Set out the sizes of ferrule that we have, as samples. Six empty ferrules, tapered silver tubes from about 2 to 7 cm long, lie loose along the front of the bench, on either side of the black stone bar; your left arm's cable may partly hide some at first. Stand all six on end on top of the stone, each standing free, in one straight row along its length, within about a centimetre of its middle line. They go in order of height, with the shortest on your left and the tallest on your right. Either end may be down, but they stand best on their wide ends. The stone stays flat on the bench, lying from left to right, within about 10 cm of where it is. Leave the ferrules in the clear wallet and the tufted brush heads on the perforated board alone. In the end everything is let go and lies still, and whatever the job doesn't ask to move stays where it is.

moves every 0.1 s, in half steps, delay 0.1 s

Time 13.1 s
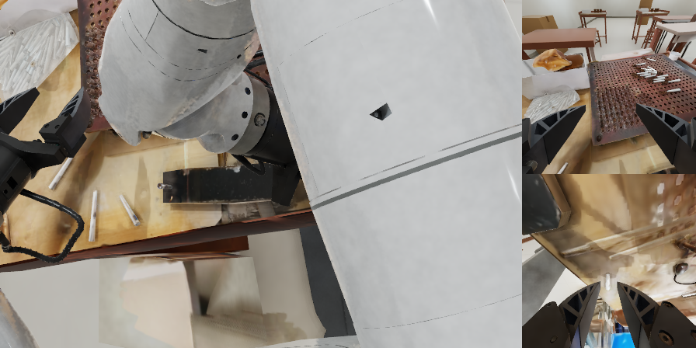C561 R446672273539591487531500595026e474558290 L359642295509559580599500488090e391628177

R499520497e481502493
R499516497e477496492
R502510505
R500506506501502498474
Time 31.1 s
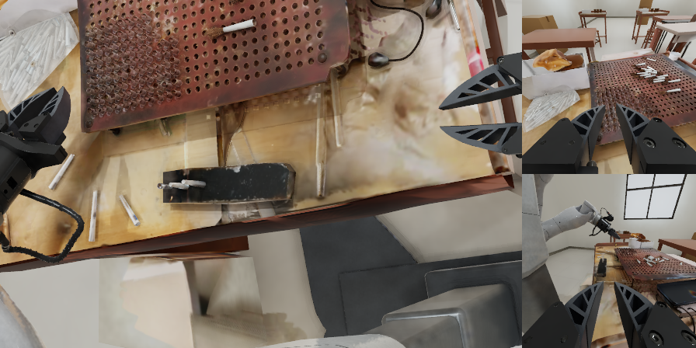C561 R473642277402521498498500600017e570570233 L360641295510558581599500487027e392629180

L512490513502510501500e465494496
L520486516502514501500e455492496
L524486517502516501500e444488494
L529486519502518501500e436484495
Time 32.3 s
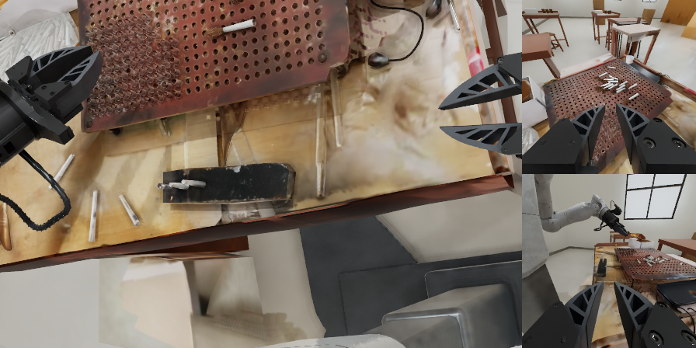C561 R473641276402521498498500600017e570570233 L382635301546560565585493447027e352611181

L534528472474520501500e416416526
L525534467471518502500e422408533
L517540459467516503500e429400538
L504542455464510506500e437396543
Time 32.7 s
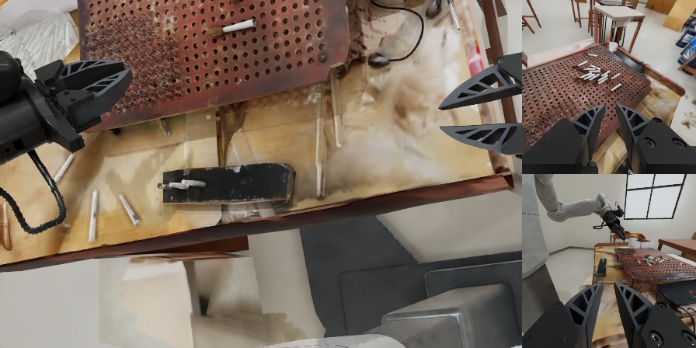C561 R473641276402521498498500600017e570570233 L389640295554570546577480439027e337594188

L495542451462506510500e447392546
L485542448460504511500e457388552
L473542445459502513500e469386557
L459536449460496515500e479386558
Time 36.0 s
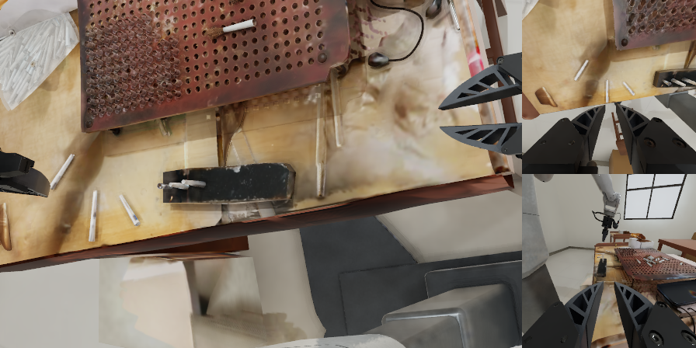C561 R473641276402521498498500600017e570570233 L345651264500597477600499496027e348520237

L489590479
L496586482
L499576487
L501552492
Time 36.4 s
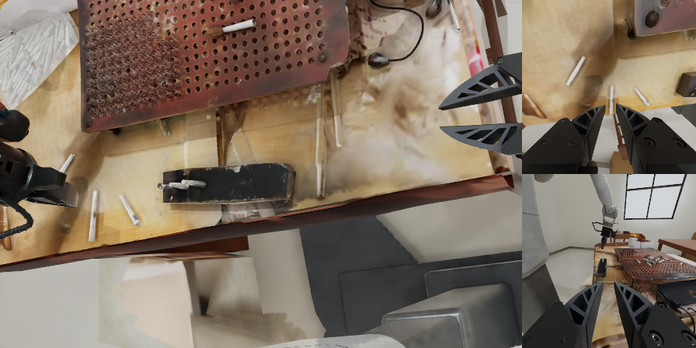C561 R473641276402521498498500600017e570570233 L343668262498597476600501496027e346530245

L500534494
L500516500
L500506500
hold
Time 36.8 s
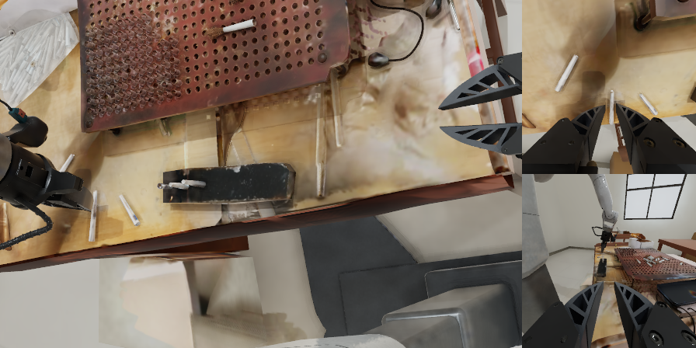C561 R473641276402521498498500600017e570570233 L343673261499597475600500496027e345535247

hold
L503508499
L503516497
L502520494
L502518494
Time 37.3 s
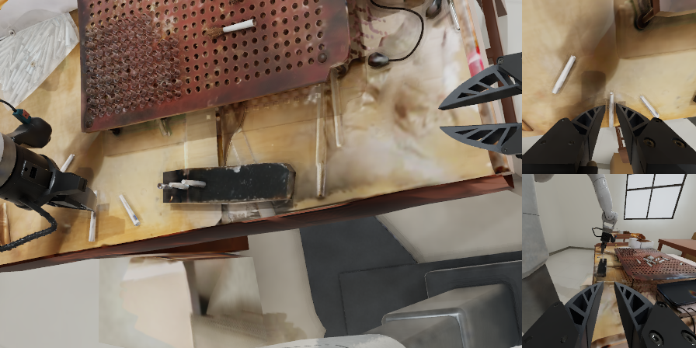C561 R473641276402521498498500600017e570570233 L343675261499597476600500496027e344536248

L501514496
L503510497
L501506498501500498473
L501508498501500498473
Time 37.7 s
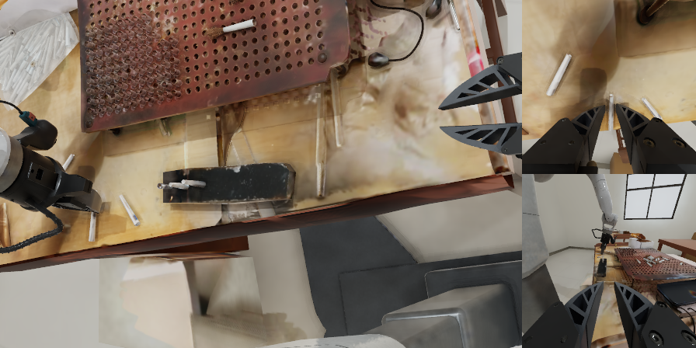C561 R473641276402521498498500600017e570570233 L343676261499597475600500496014e344538249

L500500500500500500486
hold
L500486500
L500486500
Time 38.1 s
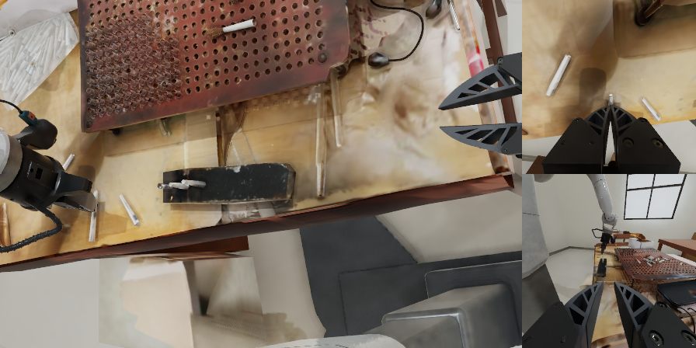C561 R473641276402521498498500600017e570570233 L343675260499597475600500496005e344537248

L499492502e501494496
L501498498500500500523
L501498496500500500523
L501498498500500500516
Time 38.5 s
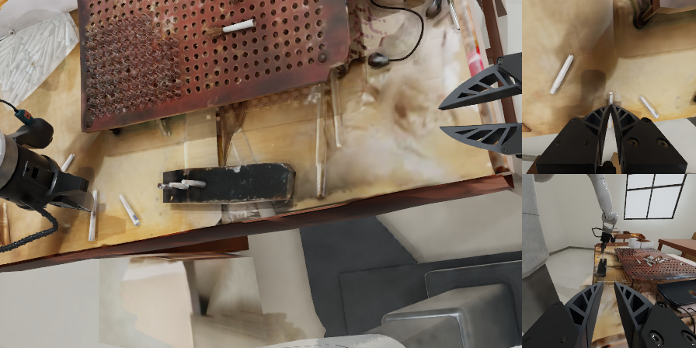C561 R473641276402521498498500600017e570570233 L343674261499597476600500496025e344536248

hold
L500494500
L500490500
L503488499
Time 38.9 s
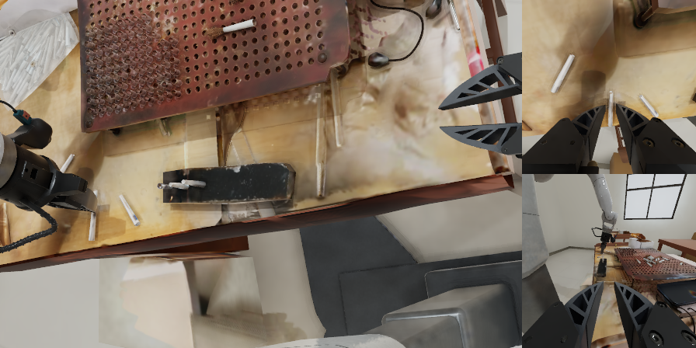C561 R473641276402521498498500600017e570570233 L343674261499597476600500496026e344536247

L503486499
L500488500
L500492500
L501496498
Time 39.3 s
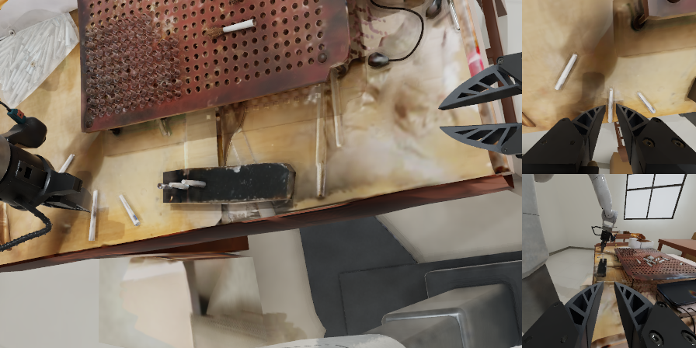C561 R473641276402521498498500600017e570570233 L343671261499597476600500496026e344534246

hold
hold
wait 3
L501508503501504498500
L502516505
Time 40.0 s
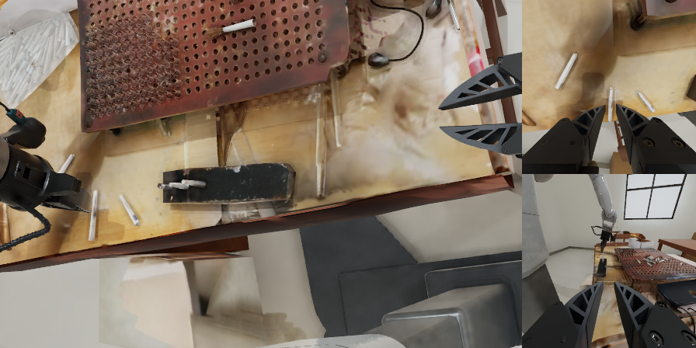C561 R473641276402521498498500600017e570570233 L343672261499597476600500495026e344534246

L502520505
L503520503500502500500
L502516501
L500512500
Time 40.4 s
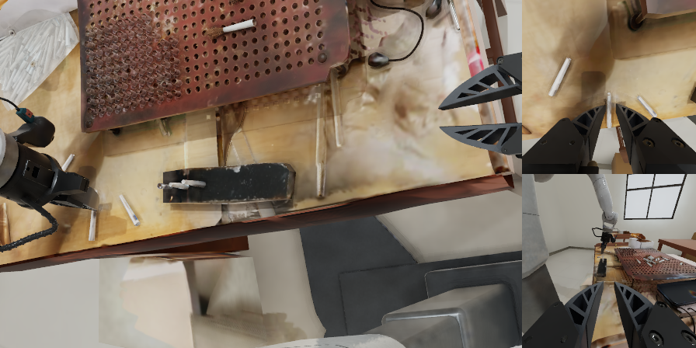C561 R473641276402521498498500600017e570570233 L344675261499597476600499494026e344536248

L497508501500500500473
L497504501500500500473
L499502502500500500487
hold
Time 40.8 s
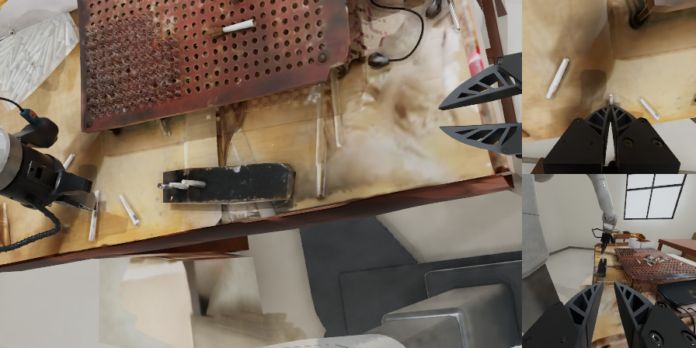C561 R473641276402521498498500600017e570570233 L344676261499597476600499493005e344537248

hold
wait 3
L500492500500500500508
L500484500
L500464504508500501500
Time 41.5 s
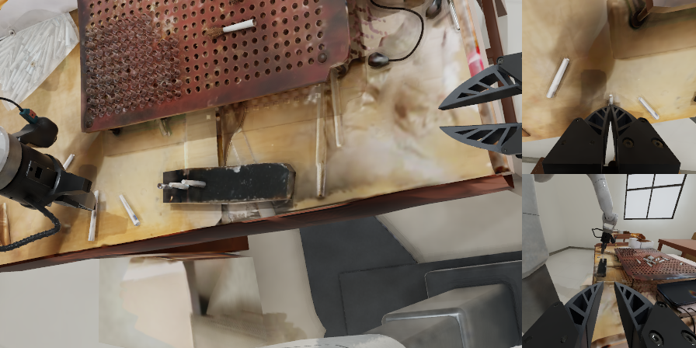C561 R473641276402521498498500600017e570570233 L344674261499597475600499493005e344535246

L499450508515500499500
L507446522531500497500
L514448533546502496500
L533450538562504495500
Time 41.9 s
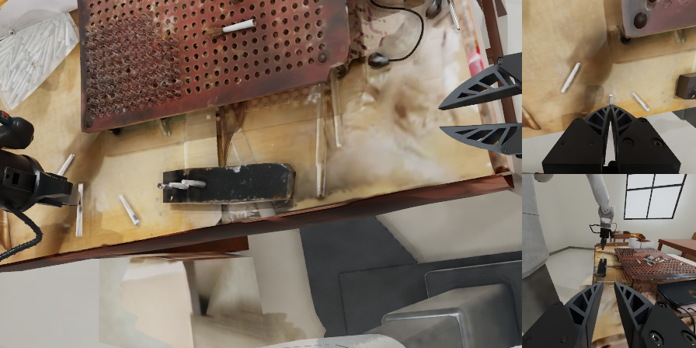C561 R473641276402521498498500600017e570570233 L345665264500600496600499491005e342527235

L548452543573506493500
L570456541577510488500
L579460540578514486500
L587468530574514485500
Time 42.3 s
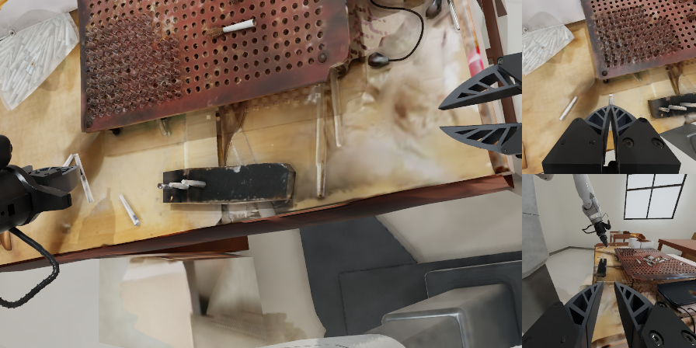C561 R473641276402521498498500600017e570570233 L357656275509586550598501482005e337527218

L589476520573514482500
L593484509568514478500
L591492502562514476500
L591494497553514479500
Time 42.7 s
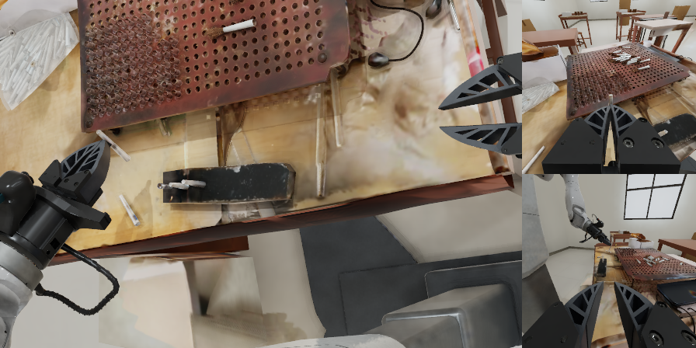C561 R473641276402521498498500600017e570570233 L376649280527547584595501469005e329545209

L591496491544514480500
L591494484530516483500
L591498478519516490500
L593500473508518495500
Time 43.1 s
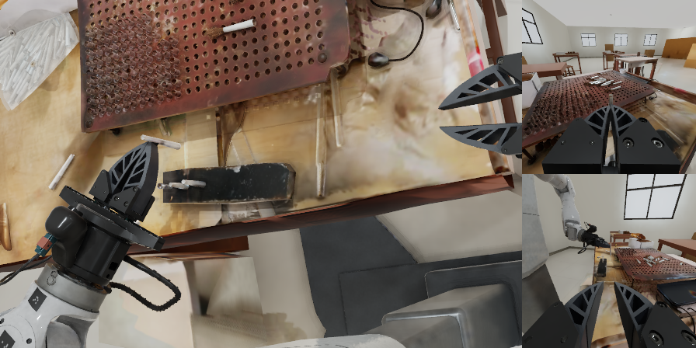C561 R473641276402521498498500600017e570570233 L393648277540524588591500458005e326565199

L595504469501518496500
L586506468499516497500
L578510469499514497500
L557518472501510498500
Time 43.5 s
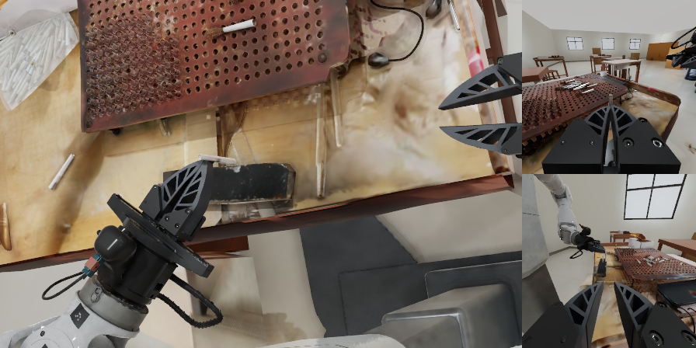C561 R473641276402521498498500600017e570570233 L412650270553522582584500445005e328576193

L542524479501508498500
L521528489
L510522497
L502514501
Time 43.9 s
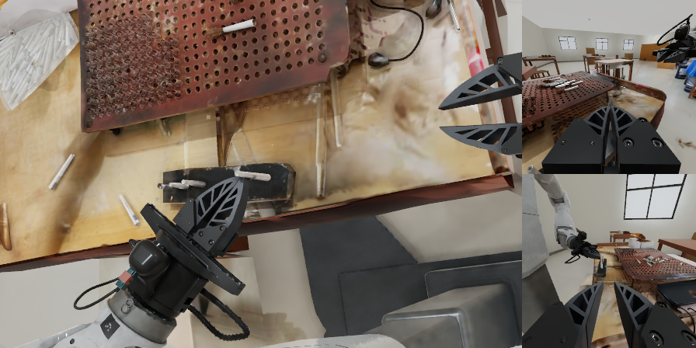C561 R473641276402521498498500600017e570570233 L418654267556522580582500442005e331582190

L500508500
hold
hold
hold
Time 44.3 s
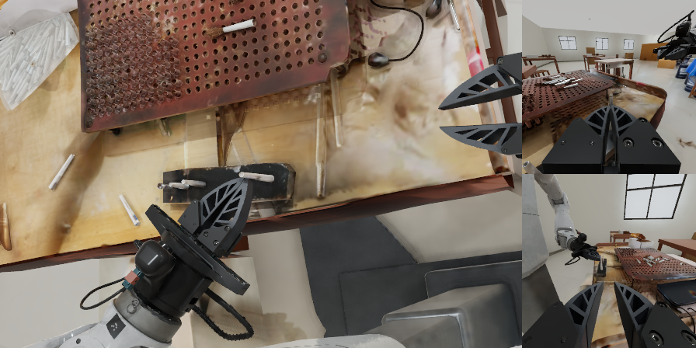C561 R473641276402521498498500600018e570570233 L418655267556522580582500443005e331584189

hold
L500506500500500500509
L498512499
L498514499
L500512500
L500508500
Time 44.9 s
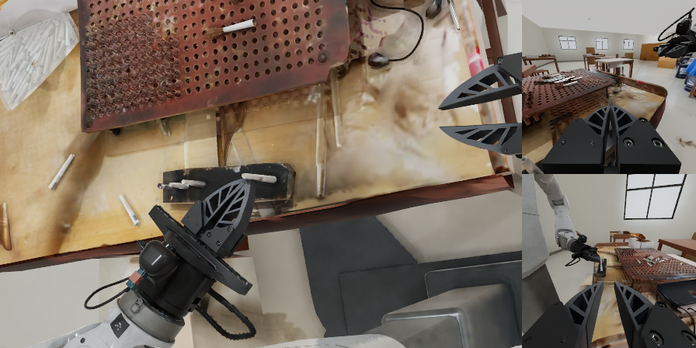C561 R473641276402521498498500600018e570570233 L418658267556522580582500442005e332585189

L500506500
L500504500
hold
L500500500500500500514
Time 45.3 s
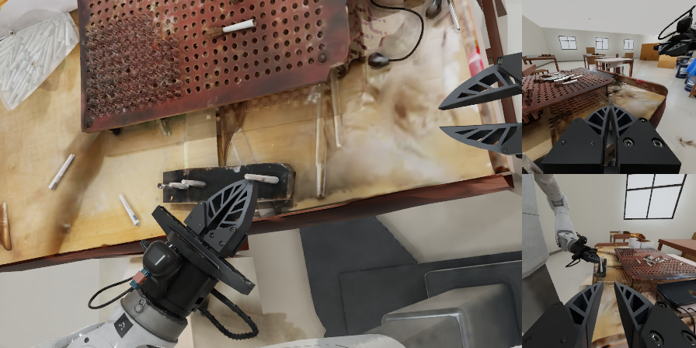C561 R473641276402521498498500600018e570570233 L418659267556522580582500443005e332586188

L500500500500500500512
L500500500500500500507
hold
hold
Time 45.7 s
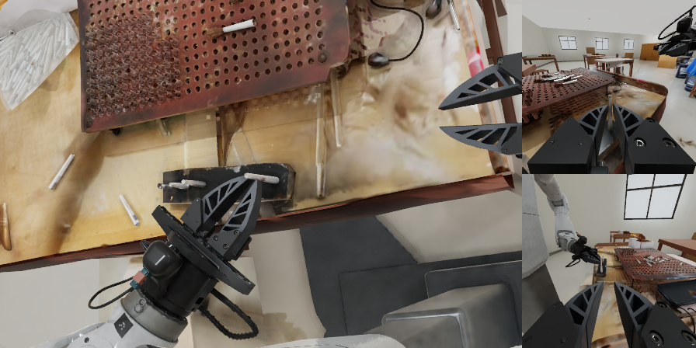C561 R473641276402521498498500600018e570570233 L418659267556522580582500443017e332586188

hold
L498500495
L493498491
L484492479
L479486469
L478472473495500502500
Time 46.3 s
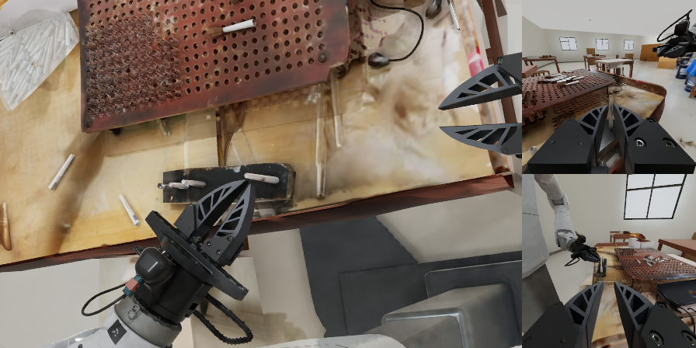C561 R473641276402521498498500600018e570570233 L415656264556521580582500443017e330580191

L476460483492502504500
L458458497483502511509
L440466506473502520509
L414474513463506531506
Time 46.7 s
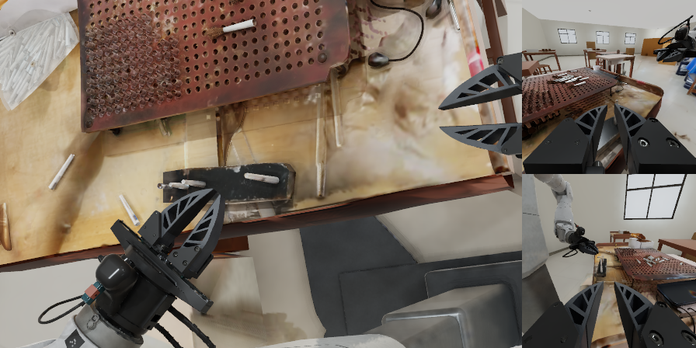C561 R473641276402521498498500600018e570570233 L409650263554531578582498443023e328564200

L394480516455508537500
L379484522451510541500
L370490524447510546500
L364500529446510548500
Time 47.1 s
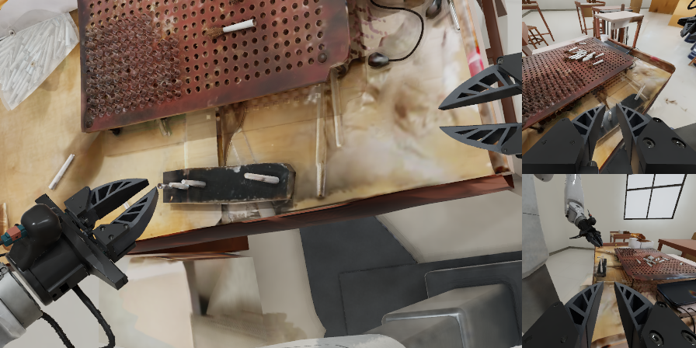C561 R473641276402521498498500600018e570570233 L384648266543572555581497441027e341525226

L360506532448508549500
L364516533451508546500e574464553
L369524533450508543500e552500568
L372538530450506543500
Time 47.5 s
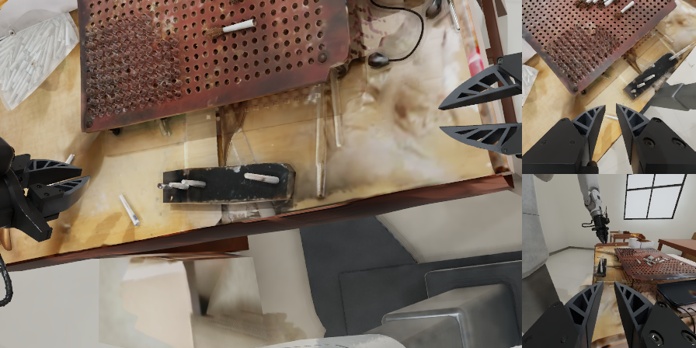C561 R473641276402521498498500600018e570570233 L359651270520595524579499439027e359512238

L377548527450506543500
L399564518455506535500
L417572516464504529500
L445570503473502520500
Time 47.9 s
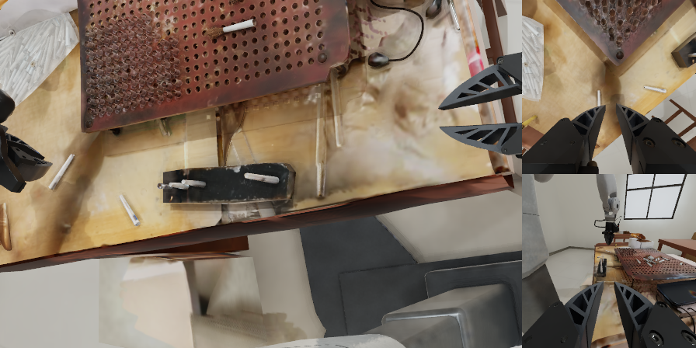C561 R473641276402521498498500600018e570570233 L335660275492599491577501436027e365522256

L468562501483502511500
L486544497492502505500
L497528497
L501512496
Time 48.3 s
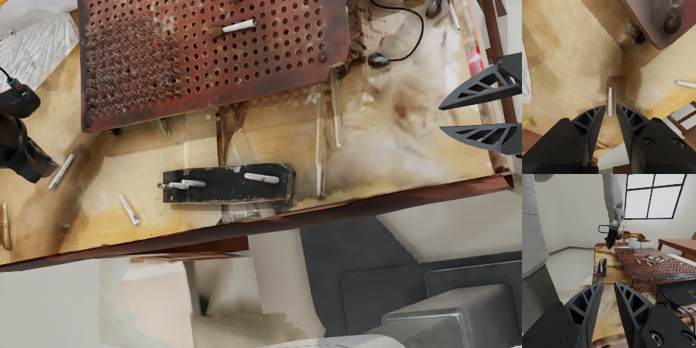C561 R473641276402521498498500600018e570570233 L329670276485597482576500435027e366534265

L501506498
hold
hold
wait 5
L501508503
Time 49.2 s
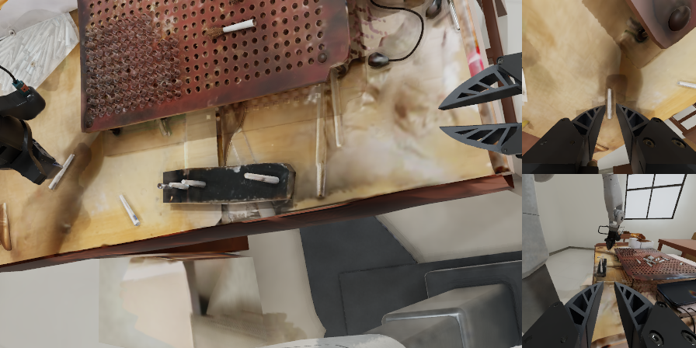C561 R473641276402521498498500600018e570570233 L329671276484597482576500435027e366535266

L503518503
L504522501
L502520501
L500514500
